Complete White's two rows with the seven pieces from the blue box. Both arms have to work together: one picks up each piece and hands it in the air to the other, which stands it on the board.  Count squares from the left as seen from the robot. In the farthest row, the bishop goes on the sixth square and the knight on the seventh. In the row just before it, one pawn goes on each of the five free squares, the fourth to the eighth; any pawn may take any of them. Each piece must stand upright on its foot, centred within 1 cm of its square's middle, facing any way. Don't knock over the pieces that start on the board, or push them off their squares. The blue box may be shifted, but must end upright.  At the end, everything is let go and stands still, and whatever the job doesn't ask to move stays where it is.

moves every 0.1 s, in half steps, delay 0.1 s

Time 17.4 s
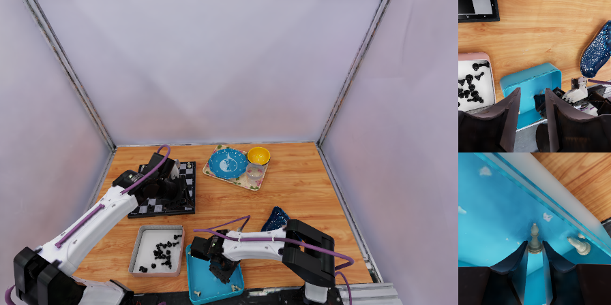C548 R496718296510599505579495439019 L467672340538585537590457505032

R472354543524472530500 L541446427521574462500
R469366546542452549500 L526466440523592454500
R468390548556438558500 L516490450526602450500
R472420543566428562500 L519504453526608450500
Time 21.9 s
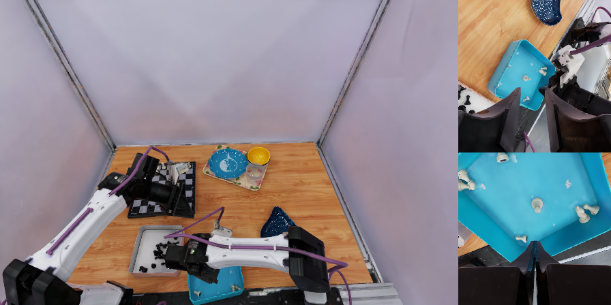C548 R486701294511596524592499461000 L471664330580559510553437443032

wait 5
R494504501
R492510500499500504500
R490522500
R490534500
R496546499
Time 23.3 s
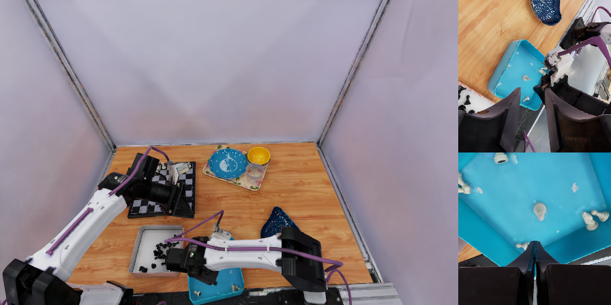C548 R485708294511596524592499461000 L471664330580559510553437443032

R511550507
R516536520
R522526530
R523518542
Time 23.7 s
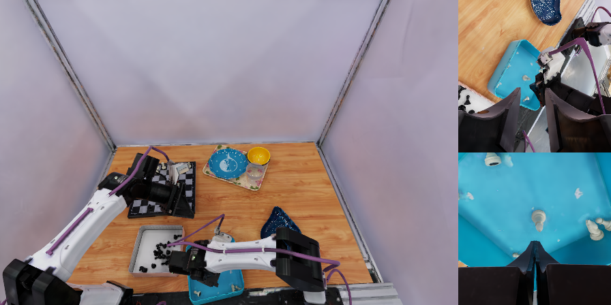C548 R486713295511596524592499462000 L471664330580559510553437443032

R526512547
R526508547
R525504545
R523502542
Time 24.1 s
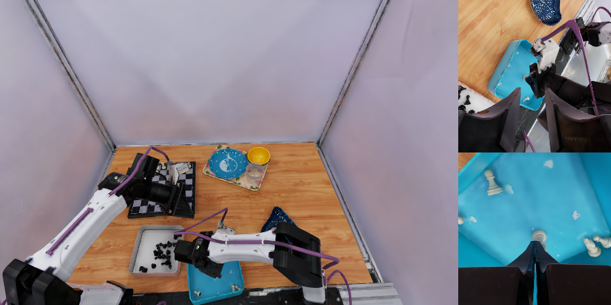C548 R489715301512596523592498460000 L471664330580559510553437443032

R524504540
R522506530
R517508522
R511504513501496504500
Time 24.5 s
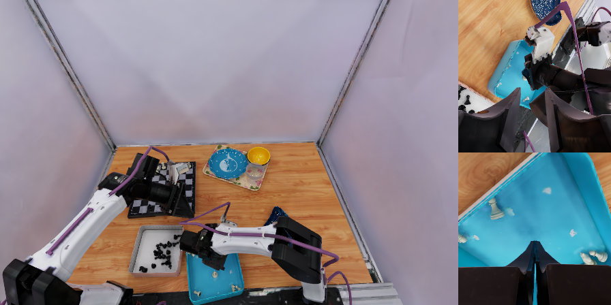C548 R491717307513597523592497461000 L471664330580559510553437443032

R510500509
R508498508
R511496507
R516486504500500500500
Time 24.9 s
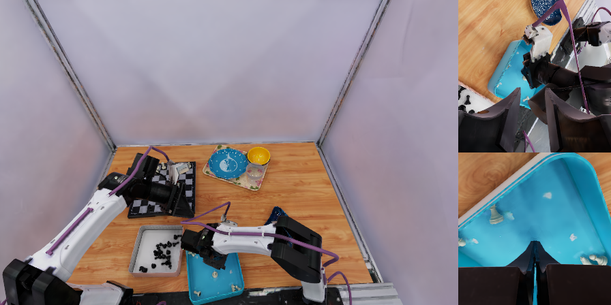C548 R491718307512597523592497461000 L471664330580559510553437443032

R524478501499500496500
R518448492499502496528
R513420480499504496528
R491406461500502500524
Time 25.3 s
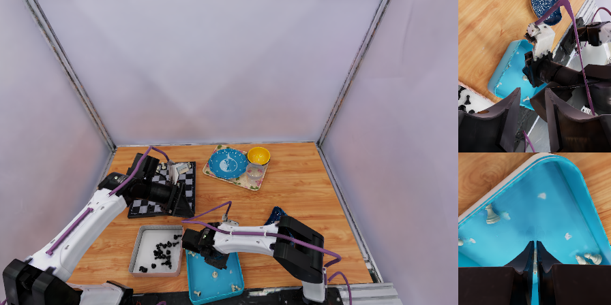C548 R493716307514596522592495461015 L471664330580559510553437443032

R472402444503502507500
R477428439
R487452450500500502500
R501472476
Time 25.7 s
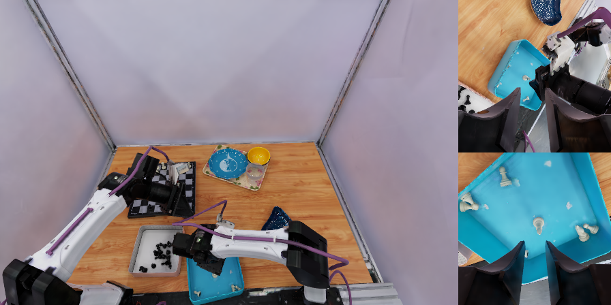C548 R488704300511597524593499463027 L471664330580559510553437443032

R504480491
R503484495
R501484496
R498486498
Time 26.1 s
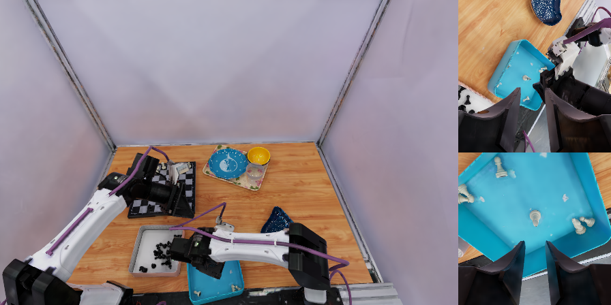C548 R488703298512596524593497463027 L471664330580559510553437443032

R498486498
R498486498
R498488498
R498492498
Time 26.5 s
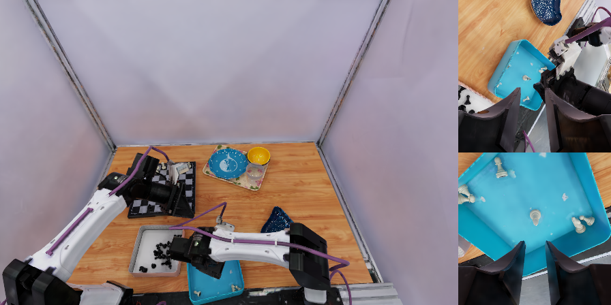C548 R488702298512596524592498462027 L471664330580559510553437443032

R498496498
hold
hold
hold
R495508495500500502479
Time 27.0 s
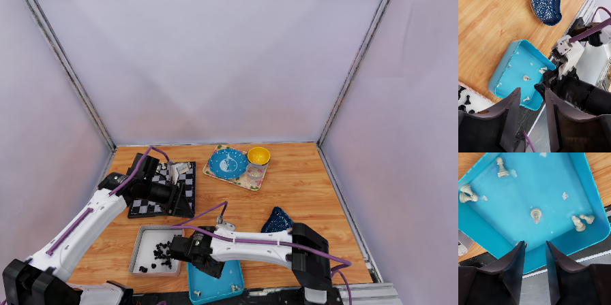C548 R488701298511596524592499461027 L471664330580559510553437443032

R490512490499502504479
R484530480499502504486
R480548469
R484566470500498502500
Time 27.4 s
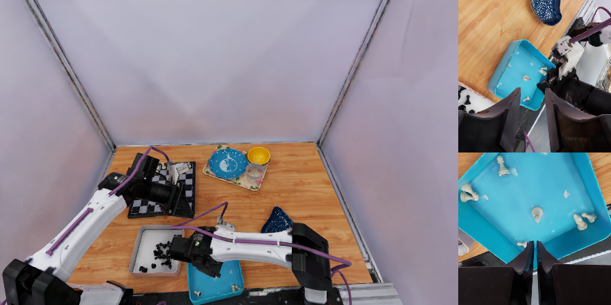C548 R487701298510597524592500460004 L471664330580559510553437443032

R496584474
R503582488499498494500
R505574497499500494500
R503558497499500494500
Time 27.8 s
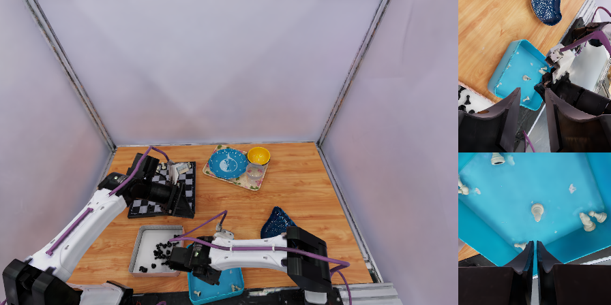C548 R486707294509597524592501461004 L471664330580559510553437443032

R507548497499500494500
R507542497499498494500
R509540496500498492500
R511538496498498491500
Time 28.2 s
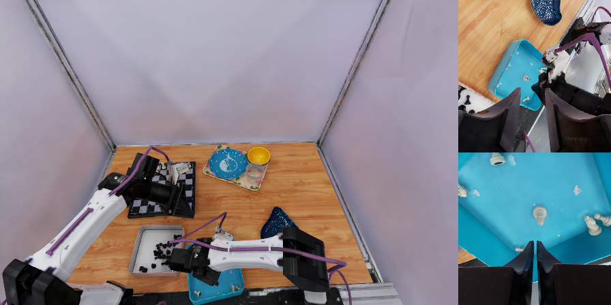C548 R486709294508597524592502461004 L471664330580559510553437443032

R511536496498498491500
R511536496498498491500
R511536496500498492500
R511532496500498492500
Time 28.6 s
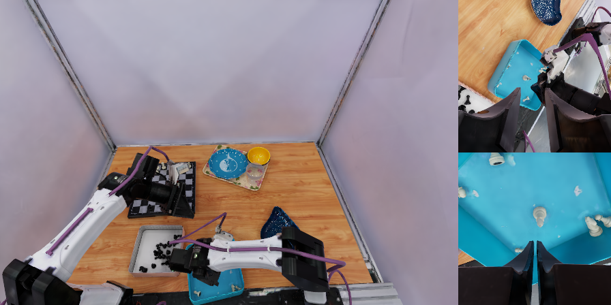C548 R486710294508597524592502461004 L471664330580559510553437443032

R507520497
R500506498
hold
hold
